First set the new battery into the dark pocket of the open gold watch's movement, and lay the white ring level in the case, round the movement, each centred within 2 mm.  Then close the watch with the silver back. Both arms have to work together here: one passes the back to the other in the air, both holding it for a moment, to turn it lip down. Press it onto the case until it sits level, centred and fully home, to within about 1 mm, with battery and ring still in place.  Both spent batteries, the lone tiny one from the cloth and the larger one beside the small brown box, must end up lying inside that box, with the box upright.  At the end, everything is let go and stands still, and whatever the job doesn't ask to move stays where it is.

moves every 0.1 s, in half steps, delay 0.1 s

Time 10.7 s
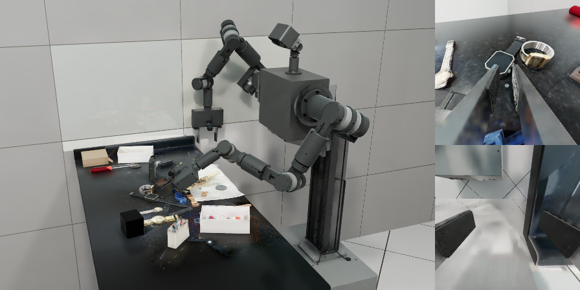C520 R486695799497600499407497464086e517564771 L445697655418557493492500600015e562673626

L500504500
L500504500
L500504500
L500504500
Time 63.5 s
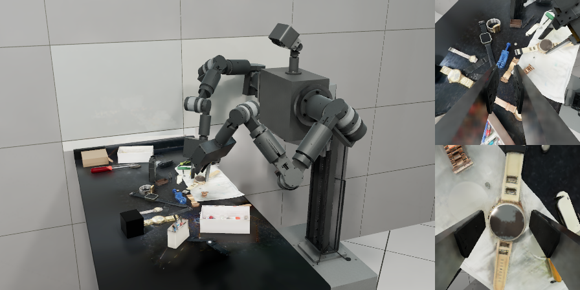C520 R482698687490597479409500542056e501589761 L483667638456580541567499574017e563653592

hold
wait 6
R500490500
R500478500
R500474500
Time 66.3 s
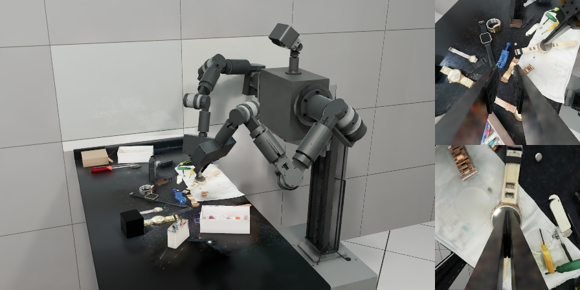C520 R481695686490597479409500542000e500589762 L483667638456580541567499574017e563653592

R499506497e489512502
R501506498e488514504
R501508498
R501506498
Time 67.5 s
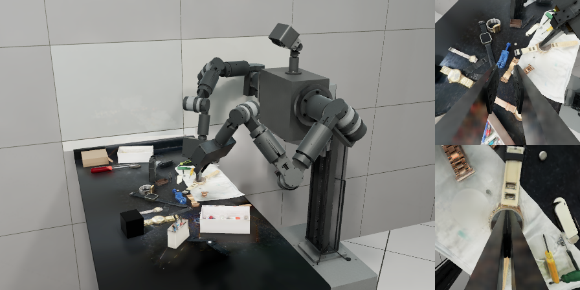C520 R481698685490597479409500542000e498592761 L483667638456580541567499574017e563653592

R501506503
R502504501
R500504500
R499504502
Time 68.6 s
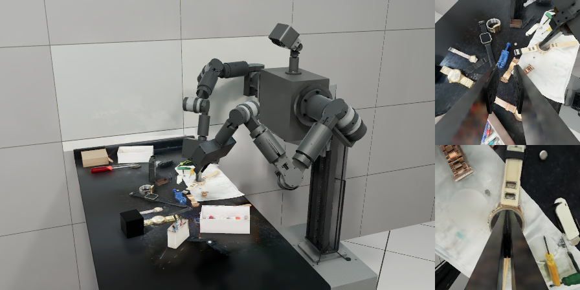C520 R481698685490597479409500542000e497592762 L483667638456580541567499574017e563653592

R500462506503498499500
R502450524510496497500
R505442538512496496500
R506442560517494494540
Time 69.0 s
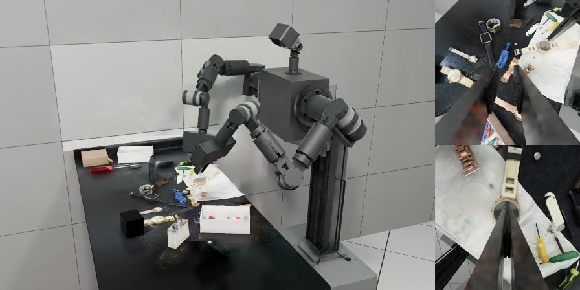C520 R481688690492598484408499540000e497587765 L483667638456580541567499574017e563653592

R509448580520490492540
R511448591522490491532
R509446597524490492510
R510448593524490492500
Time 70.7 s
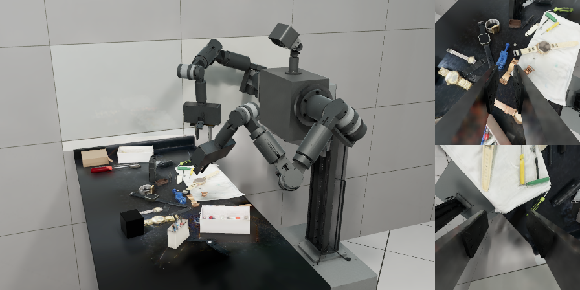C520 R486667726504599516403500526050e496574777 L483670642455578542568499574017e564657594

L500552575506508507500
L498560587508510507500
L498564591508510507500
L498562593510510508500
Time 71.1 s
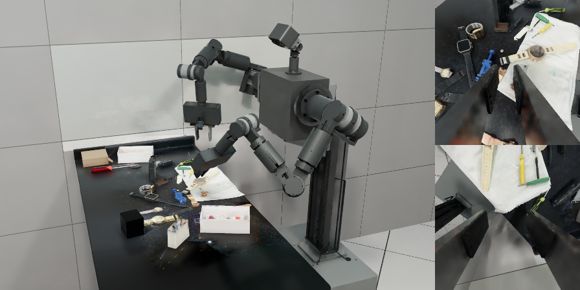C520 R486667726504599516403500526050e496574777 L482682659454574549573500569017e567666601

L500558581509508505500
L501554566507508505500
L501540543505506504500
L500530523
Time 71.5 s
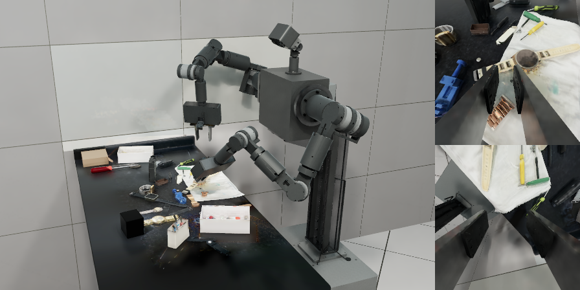C520 R486667726504599516403500526050e496574777 L483693674454570555577499564017e571674608

L499520508
L501512503
L499506502
L499504502
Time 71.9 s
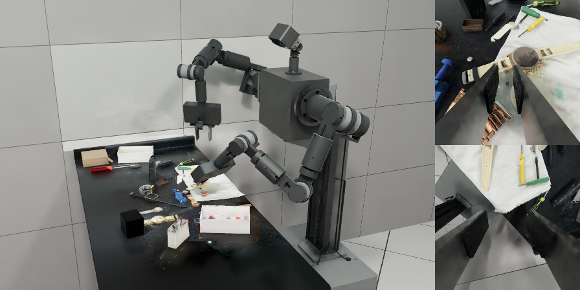C520 R486667726504599516403500526050e496574777 L482695674454569556576499564017e572675609

L500504500
L500504500
L500504500
L500504500
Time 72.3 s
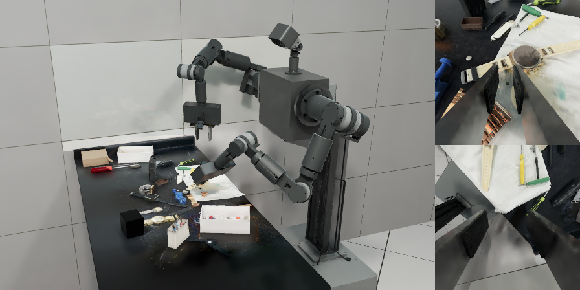C520 R486667726504599516403500526050e496574777 L482696675454569556576499564017e573676610

L500504500
L500504500
L500504500
L500504500
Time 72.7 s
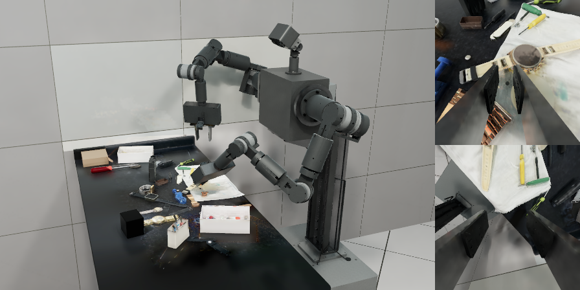C520 R486667726504599516403500526050e496574777 L482697675454569556576499564017e573676610

L500504500
L500504500
hold
hold
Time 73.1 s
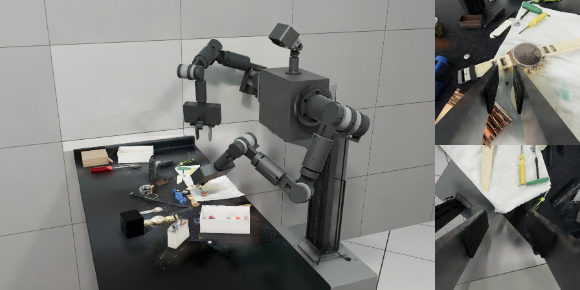C520 R486667726504599516403500526050e496574777 L482697675454569556576499564017e573676610

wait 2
L502502501
L500506500
L500506500
L500504500
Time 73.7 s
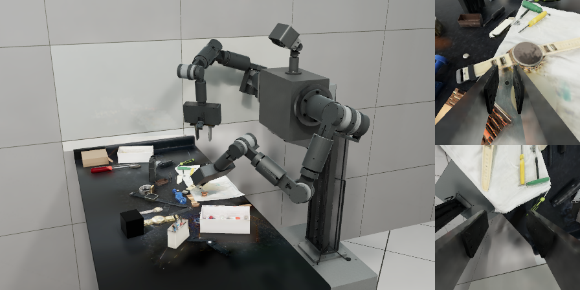C520 R486667726504599516403500526050e496574777 L482698675454569556577499564017e573676610

L502504501
L502506501
L500506500
L500504500
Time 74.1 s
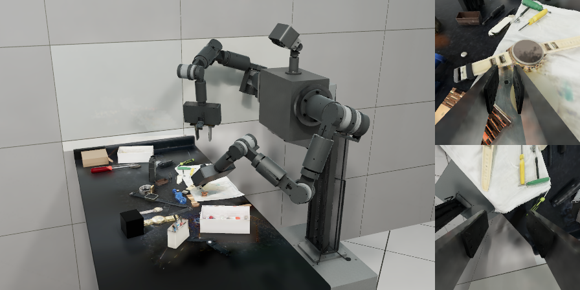C520 R486667726504599516403500526050e496574777 L482699675454569556577499564017e574677610

hold
L500504500
L500504500
L500504500
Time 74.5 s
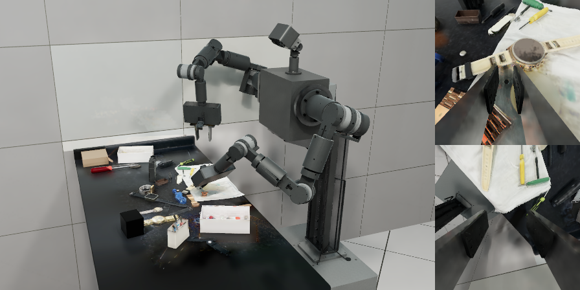C520 R486667726504599516403500526050e496574777 L482700675454569556577499564017e574677610

L500504500
L502504501
hold
hold
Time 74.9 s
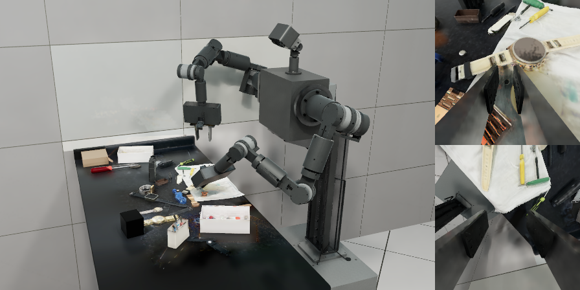C520 R486667726504599516403500526050e496574777 L482700675453569556576500564017e575677610

hold
hold
L500502500
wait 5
L500504500
L500504500
hold
hold
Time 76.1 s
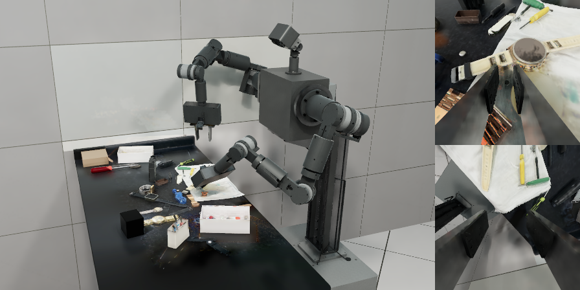C520 R486667726504599516403500526050e496574777 L482700675453568556576500564017e575677610

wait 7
L500502500500500500490
L500502500500500500490
L503502499
hold
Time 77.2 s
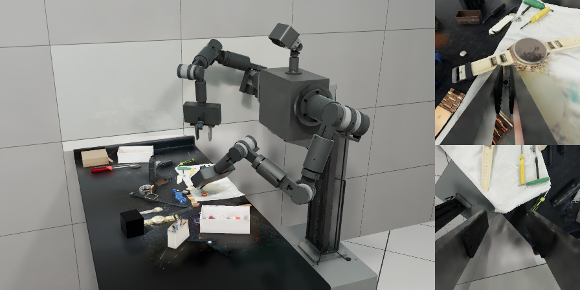C520 R486667726504599516403500526050e496574777 L482700675453568556576500565006e575677610

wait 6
L500492500
L500482500
L490462505498498499500
L478448507
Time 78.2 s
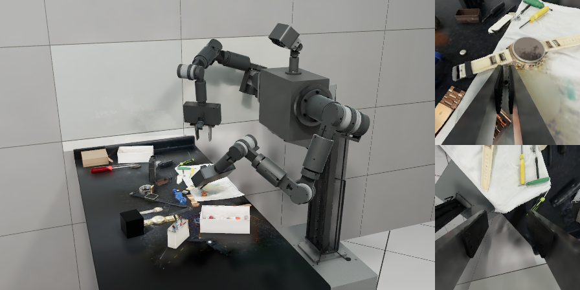C520 R486667726504599516403500526050e496574777 L482698675454570555576499565005e572675611

L462456511498496499500
L451472516497494497500
L434484522496492499500
L424492527496492499500
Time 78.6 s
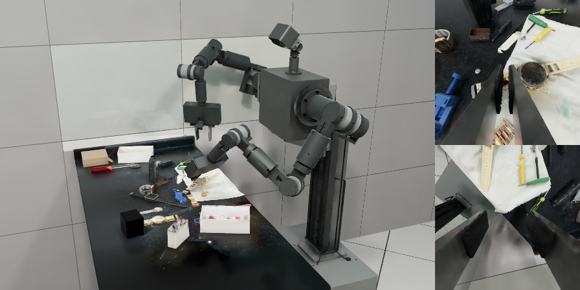C520 R486667726504599516403500526050e496574777 L472692678453572551573499568005e562669615

L421496528496492499500
L419496528496492499500
L424494525496494499500e445432522
L429492525497494497500e449426517
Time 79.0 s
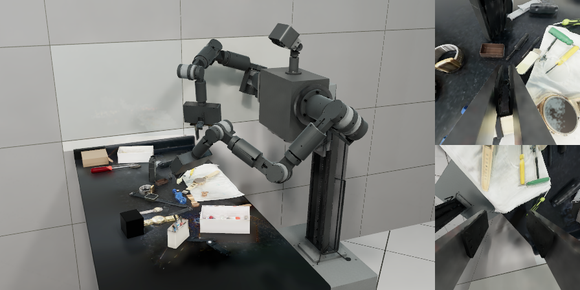C520 R486667726504599516403500526050e496574777 L456692684452574547570500572005e551659623

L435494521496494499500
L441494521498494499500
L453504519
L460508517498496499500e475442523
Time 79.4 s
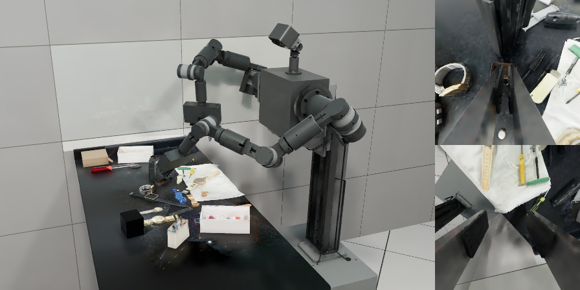C520 R486667726504599516403500526050e496574777 L443692688451576543567500575005e543646629

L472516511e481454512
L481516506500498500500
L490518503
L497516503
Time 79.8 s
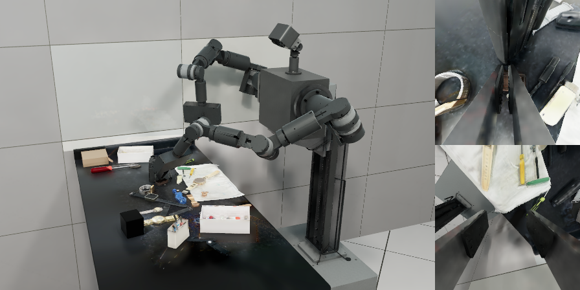C520 R486667726504599516403500526050e496574777 L439696689451577542565500576005e541640633

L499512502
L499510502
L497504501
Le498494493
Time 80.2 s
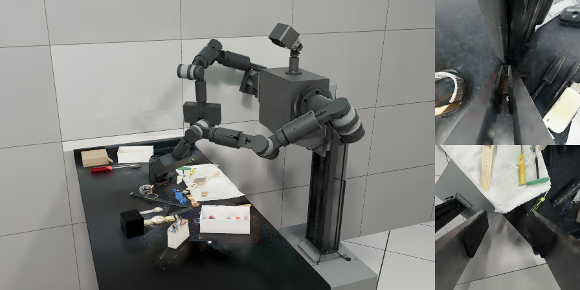C520 R486667726504599516403500526050e496574777 L439699689451577542565500576005e541639634

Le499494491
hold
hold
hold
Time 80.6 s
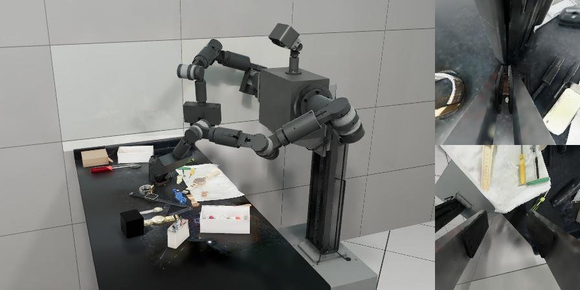C520 R486667726504599516403500526050e496574777 L439698690451577542565500576005e540639633

L503490499
L503482499
L504488495504502506508
L507492494508502512508
L516500487517504517500
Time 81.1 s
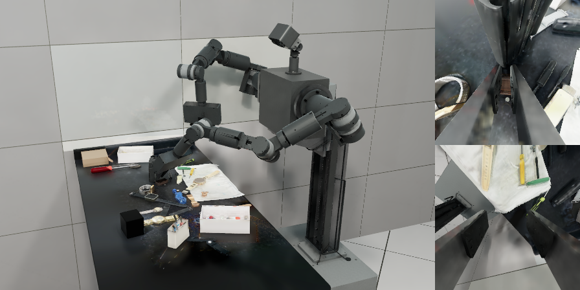C520 R486667726504599516403500526050e496574777 L440695689448573545566500575012e543644627

L519500484523508524500
L523506479526508527500
L524502481528508528500
L518510487521506518500
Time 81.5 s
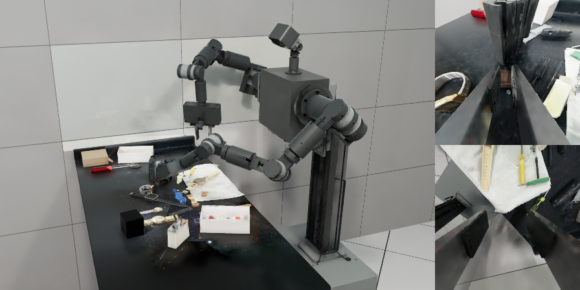C520 R486667726504599516403500526050e496574777 L444694686439551560571501570012e553658617

L509518493513502511500
L503514499509500505500
L502512501
L499506502
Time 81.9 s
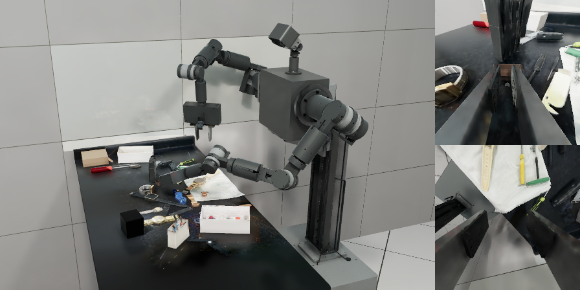C520 R486667726504599516403500526050e496574777 L445697685437544564571500570012e558664614

hold
L502500501
L502502501501502503500
hold
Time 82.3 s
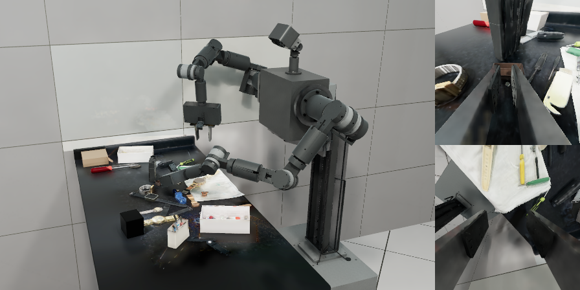C520 R486667726504599516403500526050e496574777 L445697685437543565572501569012e558664614

hold
hold
L500502500
hold
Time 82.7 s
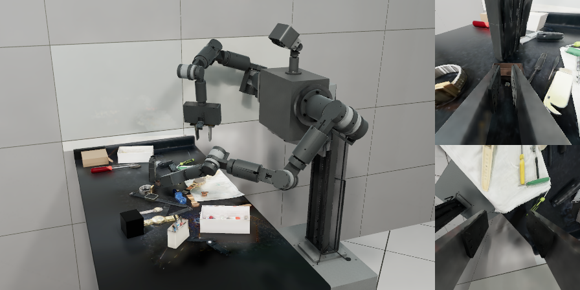C520 R486667726504599516403500526050e496574777 L445698685437543565572500569012e558664614

L499502502e498494493
Le498494493
L500502500
hold
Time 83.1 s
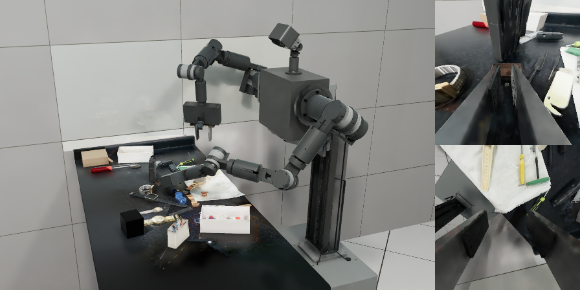C520 R486667726504599516403500526050e496574777 L445698685437543565572500569012e558664613

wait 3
L500504500
L500504500
L500506500
L500506500
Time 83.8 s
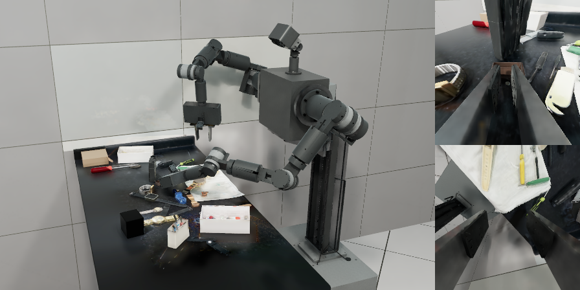C520 R486667726504599516403500526050e496574777 L445699685437543565572501569012e558664613

L500504500
L499504502
L499504502
L500504500
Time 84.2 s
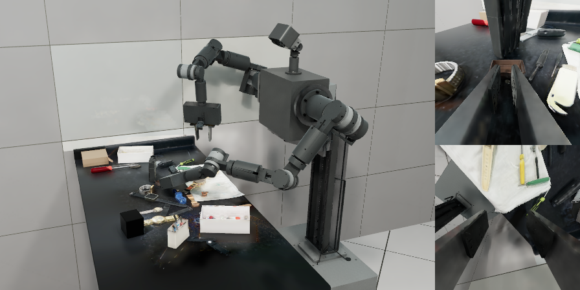C520 R486667726504599516403500526050e496574777 L445700685437543565572501569012e558664614

hold
L500504500
L499506502
L501504503
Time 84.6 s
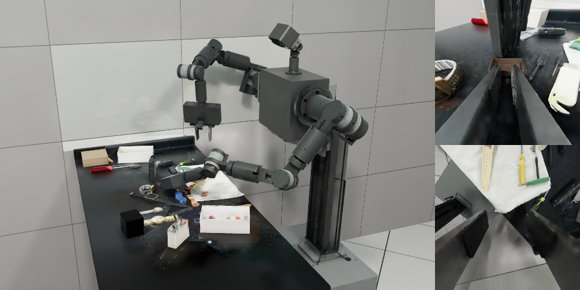C520 R486667726504599516403500526050e496574777 L445701685437543565572501569012e558664614

L502504501
L500504500
hold
hold
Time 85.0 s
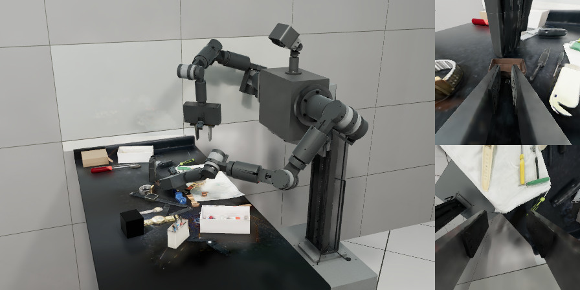C520 R486667726504599516403500526050e496574777 L445701685437543565572500570012e558664614

hold
hold
L500500500500500500494
L500500500500500500494
hold
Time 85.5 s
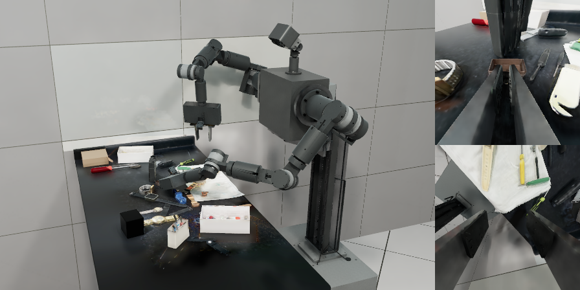C520 R486667726504599516403500526050e496574777 L445701685437543565572500570005e558664614

hold
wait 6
L500492500
L501484498
L498472499
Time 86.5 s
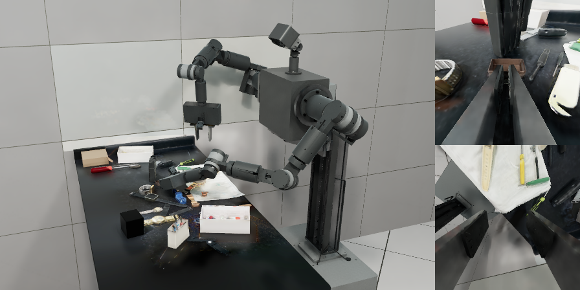C520 R486667726504599516403500526050e496574777 L445700685437543565572500570005e557663614

L494462500
L484474509494500493500
L475490516489500490500
L476496519488502491500
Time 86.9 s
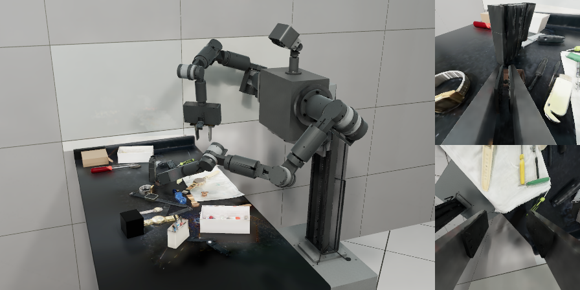C520 R486667726504599516403500526050e496574777 L442695687439548563572499570005e554659615

L482504515492500493500
L488512508
L496518505
L499514502
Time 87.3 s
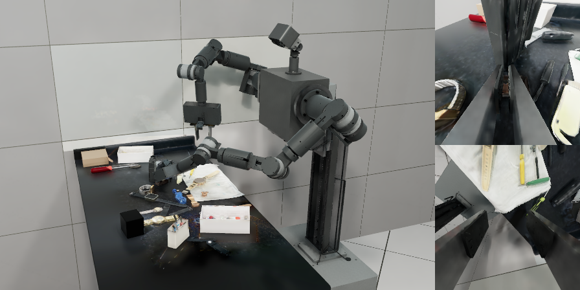C520 R486667726504599516403500526050e496574777 L439698689441553561572500570005e549655619

L500510500
L500504500
hold
hold
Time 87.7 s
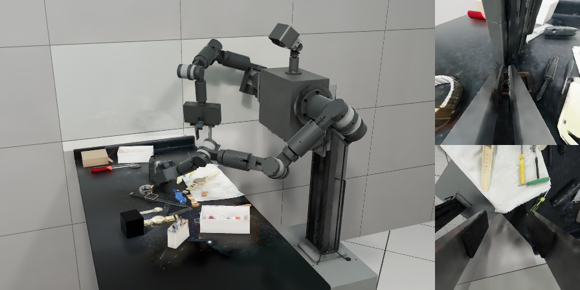C520 R486667726504599516403500526050e496574777 L439699689441553561572500570005e549655620

hold
L500500500500500500507
L500500500500500500507
hold
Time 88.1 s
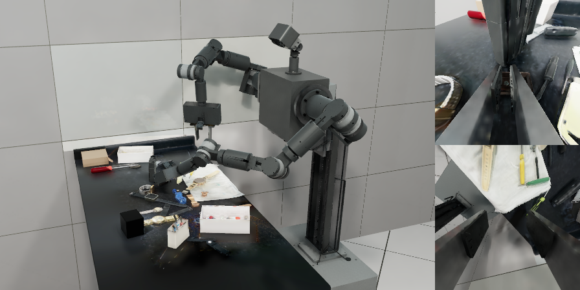C520 R486667726504599516403500526050e496574777 L439699689441553561572500570012e549655620

hold
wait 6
L500490500
L500480500
L503474497496500499508
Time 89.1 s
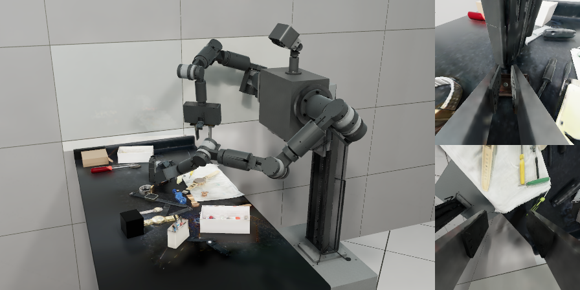C520 R486667726504599516403500526050e496574777 L439697689441552561572499570012e549655619

L507470494495498496508
L514472486494494493500
L520474480491492490500
L536488466487490489500
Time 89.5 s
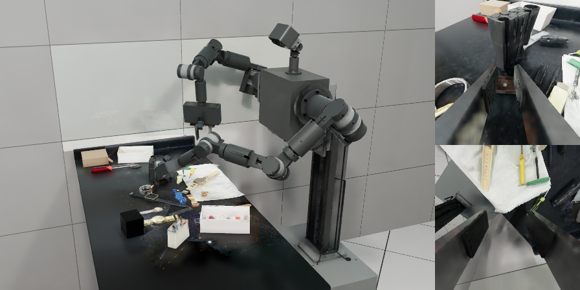C520 R486667726504599516403500526050e496574777 L442691687442558557569498573019e550653615

L548498456484488486500
L557506449483488483500
L560502448483486483500e517520489
L546514457486488486500e515528506
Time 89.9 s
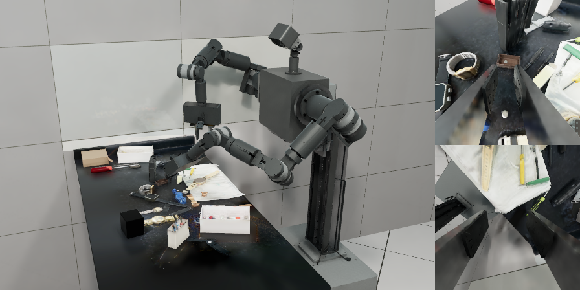C520 R486667726504599516403500526050e496574777 L454691677445571543561500579019e552654610

L532526471490492488500
L519528484495496492500
L508524495e509522516
L503516497e509524521
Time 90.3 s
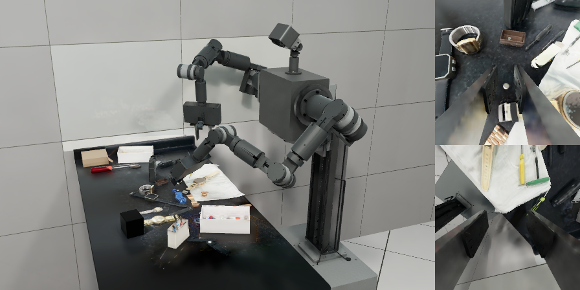C520 R486667726504599516403500526050e496574777 L458696673447576538558500581019e554658610

L502510501
L500506500
L500504500
L500504500
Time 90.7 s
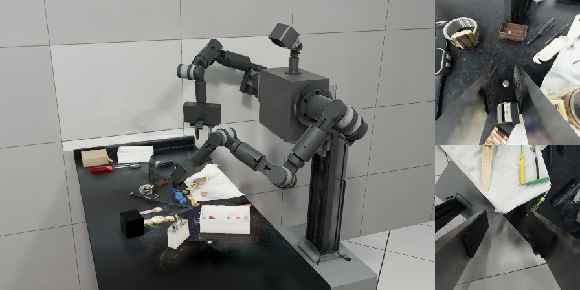C520 R486667726504599516403500526050e496574777 L459697673448576538558499581019e555660612

L500504500
L500504500e502508511
Le501508513
L500504500
